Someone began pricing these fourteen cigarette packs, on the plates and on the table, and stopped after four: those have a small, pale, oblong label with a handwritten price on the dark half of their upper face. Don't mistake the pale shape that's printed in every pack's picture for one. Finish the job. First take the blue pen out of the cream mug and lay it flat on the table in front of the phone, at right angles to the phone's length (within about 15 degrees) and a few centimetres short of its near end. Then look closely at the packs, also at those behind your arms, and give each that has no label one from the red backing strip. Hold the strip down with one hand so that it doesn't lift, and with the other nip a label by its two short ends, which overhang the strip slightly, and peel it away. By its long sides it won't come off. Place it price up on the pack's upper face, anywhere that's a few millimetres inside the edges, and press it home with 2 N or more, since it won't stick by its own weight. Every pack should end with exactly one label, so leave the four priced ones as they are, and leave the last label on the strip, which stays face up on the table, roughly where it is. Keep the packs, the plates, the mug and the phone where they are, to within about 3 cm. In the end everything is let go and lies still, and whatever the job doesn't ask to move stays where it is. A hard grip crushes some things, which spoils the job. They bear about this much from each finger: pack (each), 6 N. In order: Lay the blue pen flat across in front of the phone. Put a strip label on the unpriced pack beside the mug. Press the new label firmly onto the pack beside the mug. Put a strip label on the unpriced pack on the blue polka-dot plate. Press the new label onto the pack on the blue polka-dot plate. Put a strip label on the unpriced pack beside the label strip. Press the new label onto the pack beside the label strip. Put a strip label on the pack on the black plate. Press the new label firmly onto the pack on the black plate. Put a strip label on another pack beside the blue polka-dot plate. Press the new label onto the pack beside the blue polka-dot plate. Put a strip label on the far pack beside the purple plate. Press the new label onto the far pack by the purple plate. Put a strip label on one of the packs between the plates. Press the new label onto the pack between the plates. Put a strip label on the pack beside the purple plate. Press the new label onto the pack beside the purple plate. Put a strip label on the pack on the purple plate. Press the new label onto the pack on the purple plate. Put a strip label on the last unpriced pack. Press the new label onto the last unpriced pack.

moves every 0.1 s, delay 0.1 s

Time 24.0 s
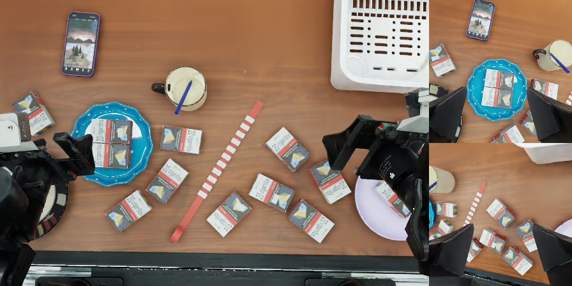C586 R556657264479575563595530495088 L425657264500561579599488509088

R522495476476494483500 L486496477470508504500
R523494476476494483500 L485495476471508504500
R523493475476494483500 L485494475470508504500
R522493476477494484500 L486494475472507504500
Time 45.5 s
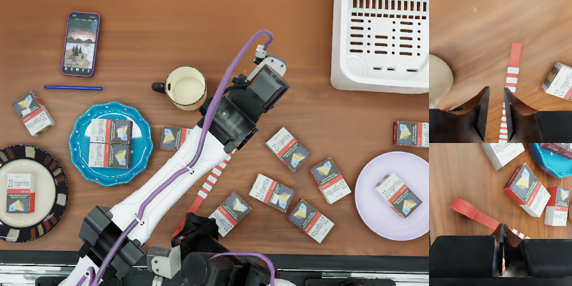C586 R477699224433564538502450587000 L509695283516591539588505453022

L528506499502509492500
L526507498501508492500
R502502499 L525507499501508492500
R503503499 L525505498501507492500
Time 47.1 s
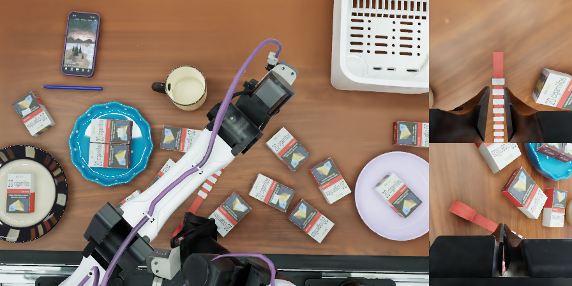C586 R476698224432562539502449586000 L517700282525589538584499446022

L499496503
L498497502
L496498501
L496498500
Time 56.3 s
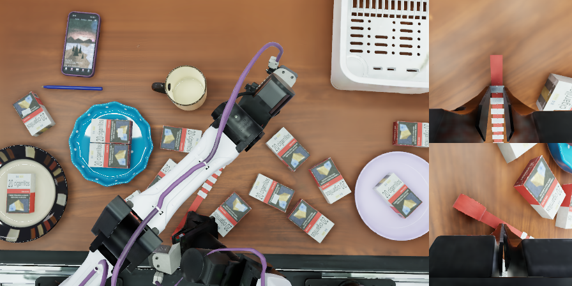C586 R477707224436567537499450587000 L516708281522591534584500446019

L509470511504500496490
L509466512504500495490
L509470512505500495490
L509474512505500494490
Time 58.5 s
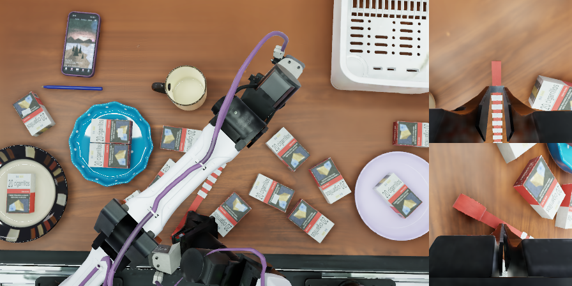C586 R477707224436567538499450587000 L518699284525589538584499446019

L499499498
L500498499
L500498499
L501497500
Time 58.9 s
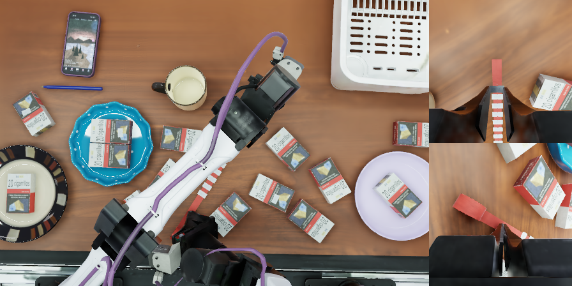C586 R477707224436567538499450587000 L518700284524590537584500446019

L501496501
L501496501
L498490498501503500490
L494484494501506501490
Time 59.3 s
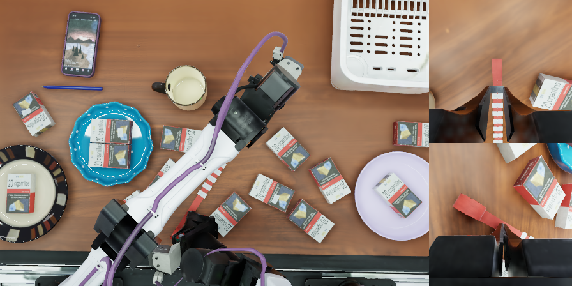C586 R477707224436567538499450587000 L518699284524590537584500446019

L484481486500514504490
L477480479500520506490
L473486476500525507490
L472492478500528507490
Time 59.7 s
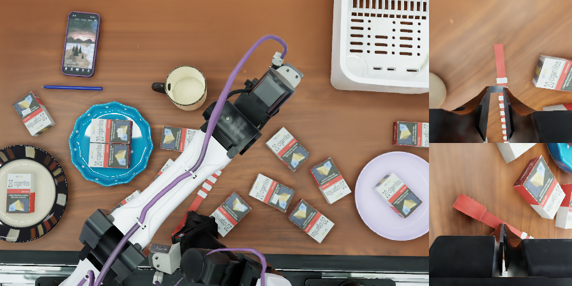C586 R477707224436567538499450587000 L511692278524591533575504434019

L475498482500529507490
L477503485500530507490
L479507486500530507490
L479507485500530507490
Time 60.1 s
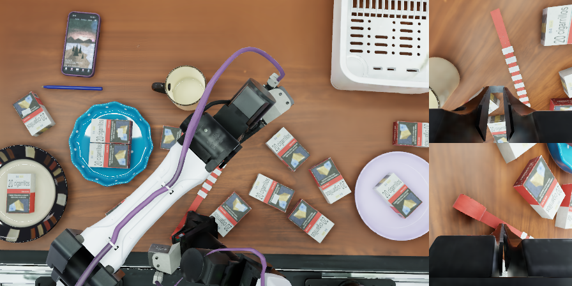C586 R477707224436567538499450587000 L502690272524593527558509419019

L480506487500530507490
R501502500 L480504488500531507490
L481505490500531507490
L479507488499531508490
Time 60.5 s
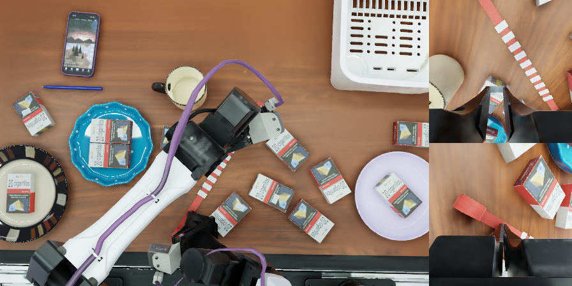C586 R477707224436567538499450587000 L495689268524595521530514405019

L478509488498530509490
L478509487497530510490
L479509489497530510490
L479510489496531510490
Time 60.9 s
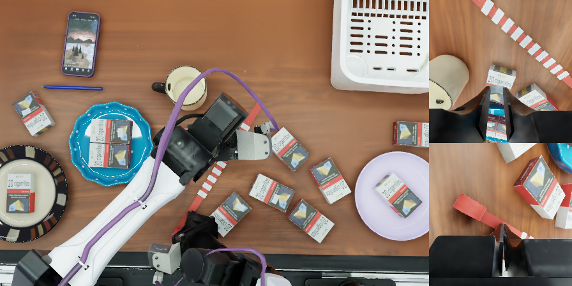C586 R477707224436567538499450587000 L488689266521596516502516401019

L479510490496531510490
L478511491496530511490
L479511492496530511490
L480511493495530511490
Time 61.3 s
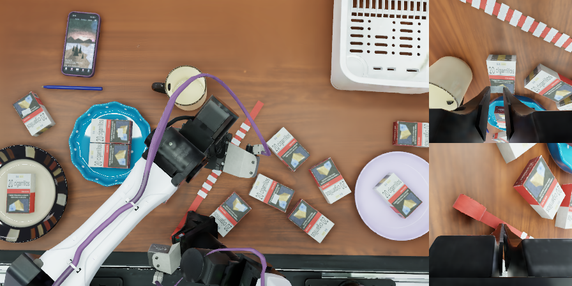C586 R477707224436567538499450587000 L483689265516598511474515405019

L480513496496530511490
L479515497496530512490
L481518498496527512490
L482519498496525511490
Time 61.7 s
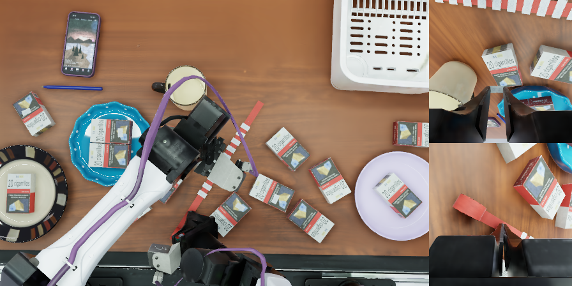C586 R477707224436567538499450587000 L479690266511599508448512416019

L486521498496519509490
L487525497496515508490
L490526497496509507490
L494526497496506505490
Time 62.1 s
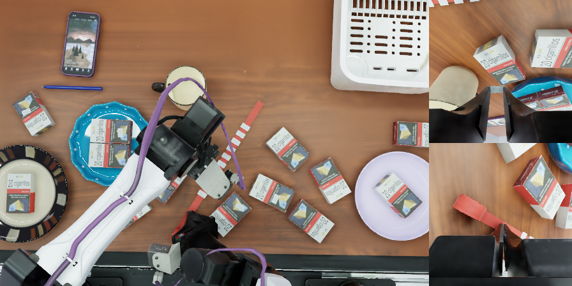C586 R477707224436567538499450587000 L476693266507600506434509425019

L496523498496503504490
L496524497495501504490
L495526496494501504490
L494528495493500505490
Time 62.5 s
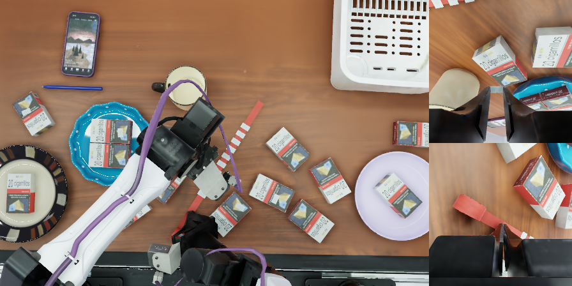C586 R477707224436567538499450587000 L476693267507599507433510427019

L493530494493500506490
L493532493492500506490
L493533493492500506490
L493532492492500506490
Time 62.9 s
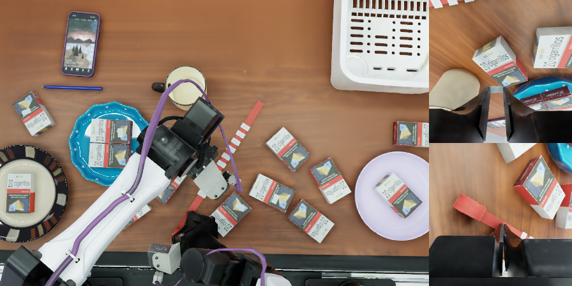C586 R477707224436567538499450587000 L476695267507600506432509427019

L493530492492500506490
L493528493493500506490
L493527493493500506490
L493527493493500506490
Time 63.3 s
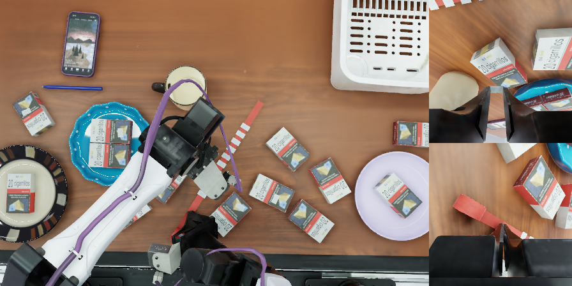C586 R477707224436567538499450587000 L476696267506600506432509427019

R501502499 L494526493493500505490
L494524493494500505490
R501502499 L495516494495499503490
L497506497
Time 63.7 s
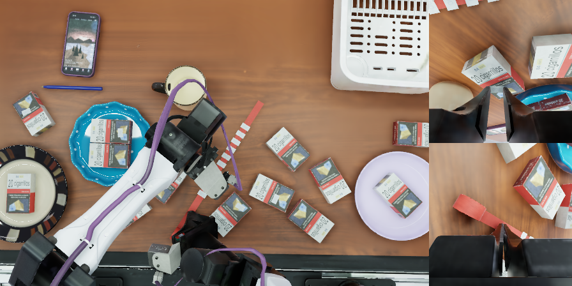C586 R477707224436567538499450587000 L475702265502600500432502427019

R501502500
hold
hold
hold
hold
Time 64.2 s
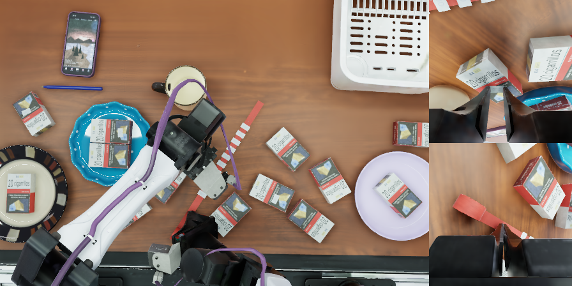C586 R477707224436567538499450587000 L474703265502600500432501427019

hold
L501498501
L501498501
L502498501
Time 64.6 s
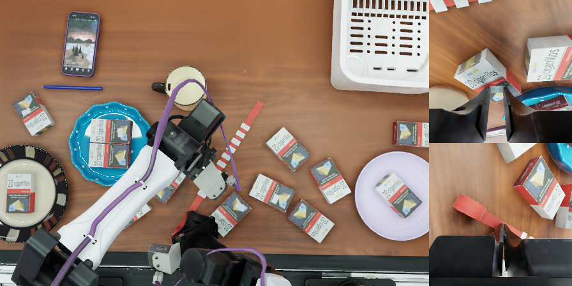C586 R477707224436567538499450587000 L474703265501600499432500427019

L502498502
L502499501501500500514
L502499502501500500512
L502495502502500499511
L503491503503500498500
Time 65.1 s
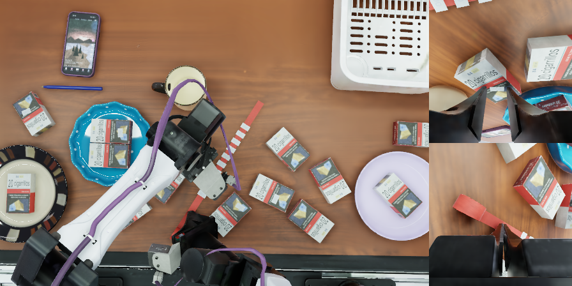C586 R477707224436567538499450587000 L474702265501600499432500427030

L502491502
R501502500 L502492502
R501501499 L502492502
L502492502
L502492502
R501502500 L502492502
R501501500 L502492502
L502492502
L502493502
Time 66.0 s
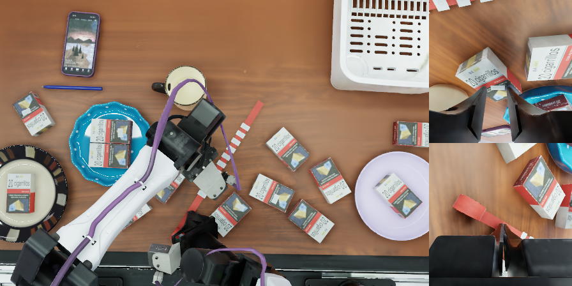C586 R477707224436567538499450587000 L474701265502600500432502427030

L502496501
hold
L500503500
L499503500
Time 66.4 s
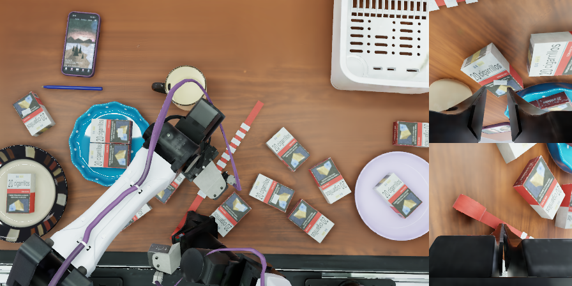C586 R477707224436567538499450587000 L475700266503600502432504426030

R501502500 L499503500
L499503499
L499503499
L499503499
L499503499
L499503499
L497503497499500501470
R501501499 L496504496500500500470
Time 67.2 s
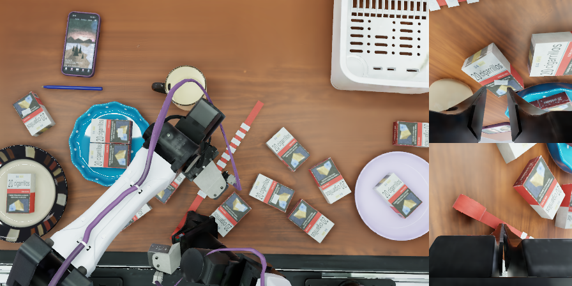C586 R477707224436567538499450587000 L475700266504600502432504426021

L496507496499500501480
L496508496
R501502500 L499506499498500501500
R501502500 L499509499
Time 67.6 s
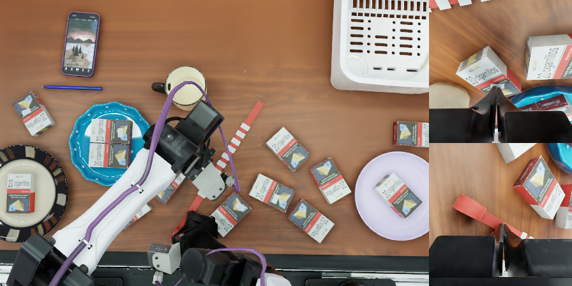C586 R477707224436567538499450587000 L474701265503600502432503426000

L499511498497500502500
R501501499 L498511498497500502500
L498511498497500502500
R501502499 L499510498497500502500
R501501500 L499509498498500502500
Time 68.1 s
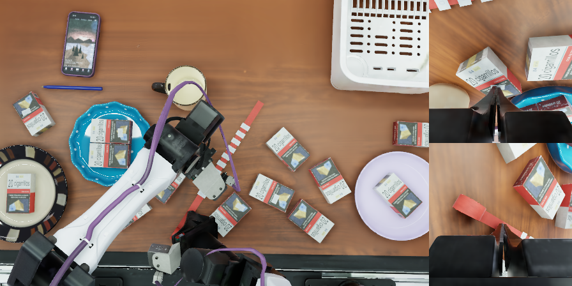C586 R477707224436567538499450587000 L474702265503600501432503426000

R501501500 L499509498498500502500
R501502500 L499508499
R501502499 L499504499
R501502499 L499504499
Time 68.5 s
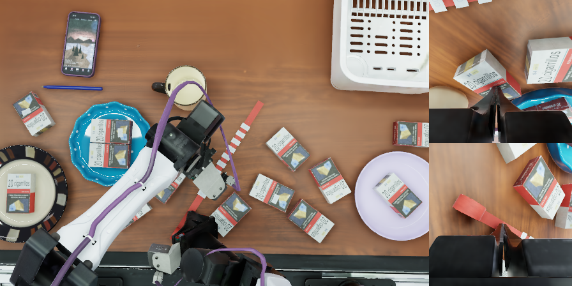C586 R477707224436567538499450587000 L474703265502600500432501426000

R501501499 L500503499
R501501500 L499503499
R501501500 L499503499
R501502500 L499503499
R501502499 L499503499
L500502499
L499502499
R501501500 L499502499
R501501500 L499502499
L500502499
L500502499
R501501500 L499502499
R501501500
R501502499 L501492501501500498500
R501501499 L503483503503501497500
R501502499 L503470503504501496500
R502501500 L503458503504501496500
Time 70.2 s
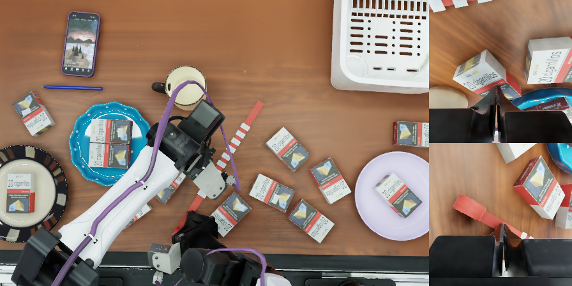C586 R477707224436567538499450587000 L474703265501600500432501426000

R501501500 L506453504504497495500
R501501500 L510448505505493493500
R501501500 L516450506505486490500
R501501500 L519456506505479489500
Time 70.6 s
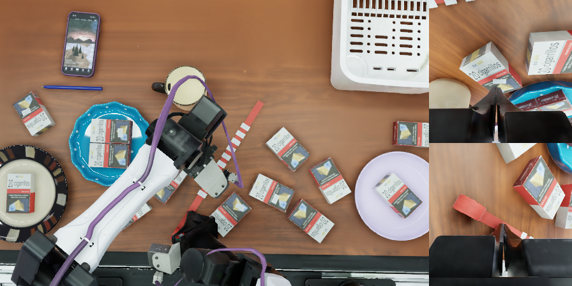C586 R477707224436567538499450587000 L475697267502600501436502423000

R501501500 L522462505503475487500
L525469504503472486500
R501502499 L528478503501472486500
R501501500 L529484502500472487500
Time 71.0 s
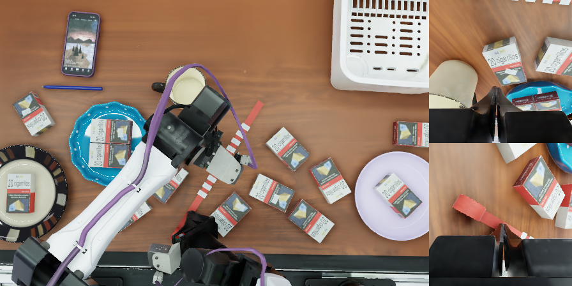C586 R477707224436567538499450587000 L479691269509599506457509410000

L531486504501472486500
L531484505502471485500
L532482507503471484500
L534480510504471484500
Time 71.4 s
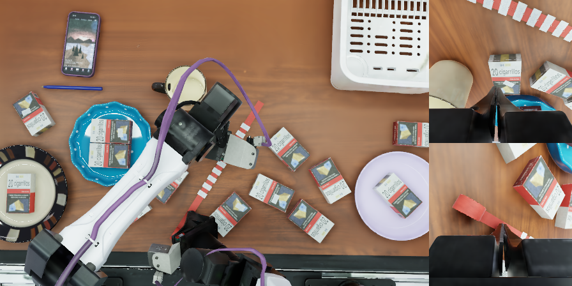C586 R477707224436567538499450587000 L484693269512599507483509402000

L536480511504471483500
L536481511504471483500
L536482510504471483500
L536481512505471483500
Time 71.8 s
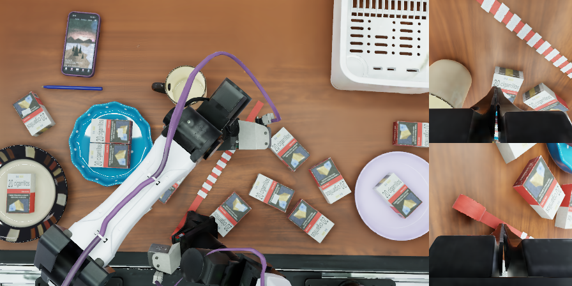C586 R477707224436567538499450587000 L489694270517598511508510401000

L537481513505471483500
L537481514506470483500
L536481515506470484500
L535481516507470484500
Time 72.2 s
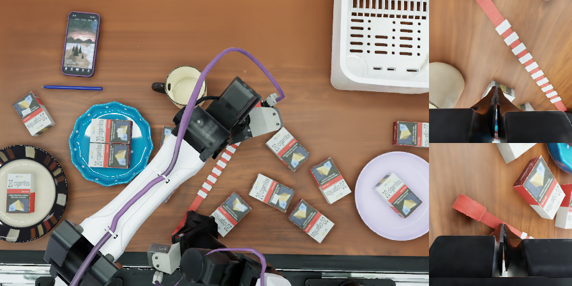C586 R477707224436567538499450587000 L497696271521596516538507408000

L535481517507470484500
L534482518508470484500
L535483519508470484500
L535484519508471484500
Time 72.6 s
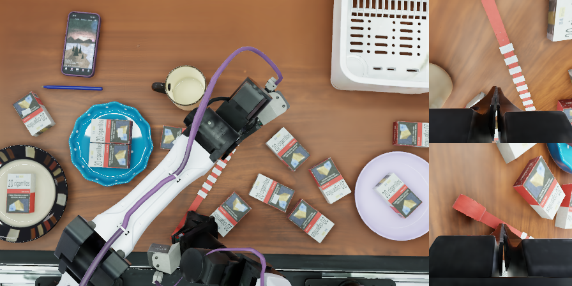C586 R477707224436567538499450587000 L503698273522595523562504422000

L530481518508478486500
L527481517508481487500
L524480517509483488500
L523479517509486489500
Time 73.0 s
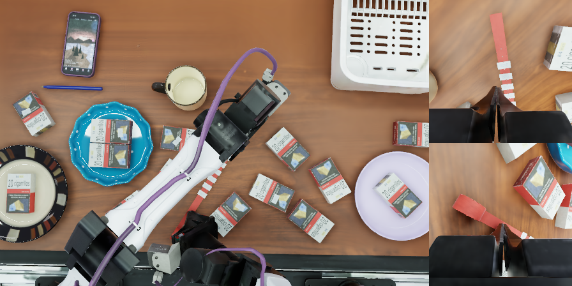C586 R477707224436567538499450587000 L507702274522594528577501436000

L522479516509489490500
L521481515509491491500
L520481515509492491500
L518478514509494491500
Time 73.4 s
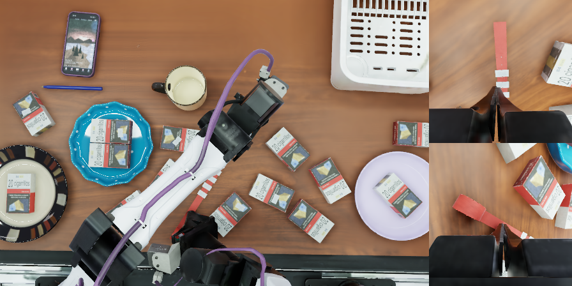C586 R477707224436567538499450587000 L509704275521593531583500444000

L516479514509496492500
L514481513508498493500
L513481511508499494500
L512482510507499494500
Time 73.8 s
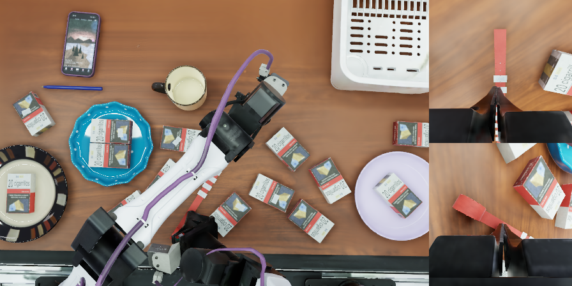C586 R477707224436567538499450587000 L511704276522592533584499446000

L511481509507499495500
L510481509507500495500
L510481508507500495500
L510481508506500495500
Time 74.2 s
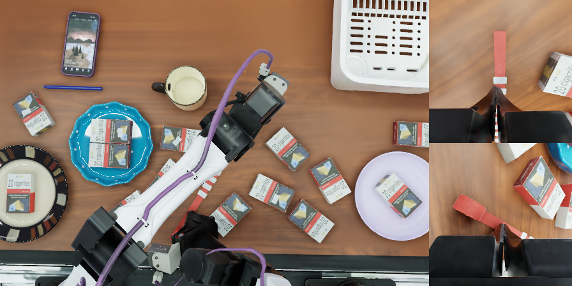C586 R477707224436567538499450587000 L511704276522591534584499446000

L509482507506500496500
L506484505505500497500
L504484504504500497500
L503485503503500497500
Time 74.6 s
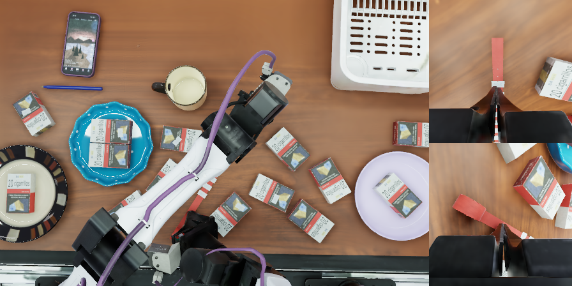C586 R477707224436567538499450587000 L513703277524590536584499446000

L501486503
L500488501
L499491501
L499497500
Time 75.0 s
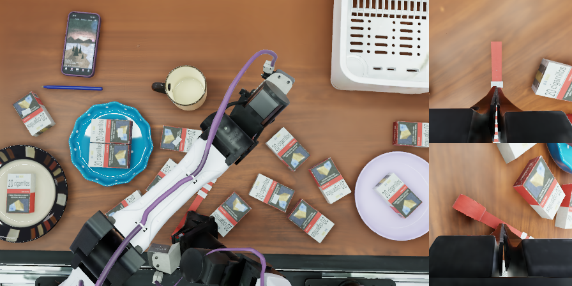C586 R477707224436567538499450587000 L514699278526588539584499446000

L498502499
L498506499
L498505499
L498504500
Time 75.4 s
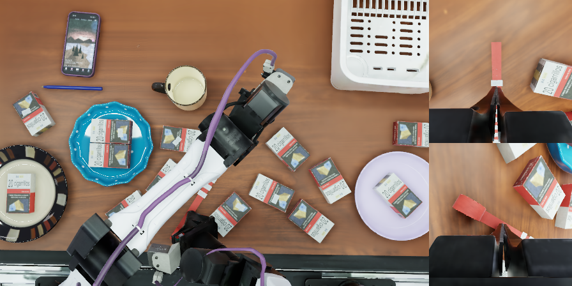C586 R477707224436567538499450587000 L514699278527588539584499446000

L499504500
L499504499
L500504499
L500504499
L500504499
L500509499499500501535
L501514499498501502535
L500519499498501502530
L499523499497500503500
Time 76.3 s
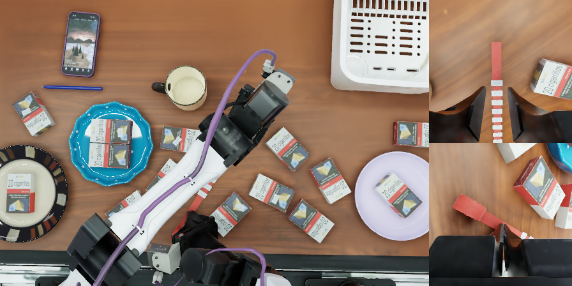C586 R477707224436567538499450587000 L514699278526588539584499446035

L499525498497500503500
L499526498497501503500
L499524498497500503500
L499522499497500503500
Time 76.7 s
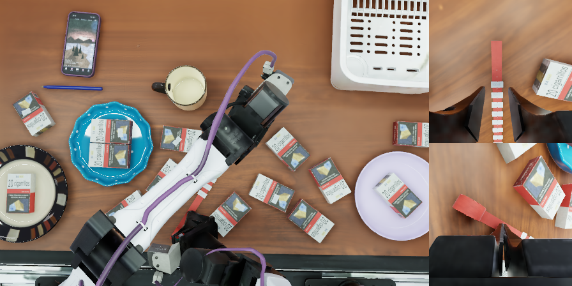C586 R477707224436567538499450587000 L514702278525589537584499446035

L499521499497500503500
L499520499497500503500
L500517499
L500513499
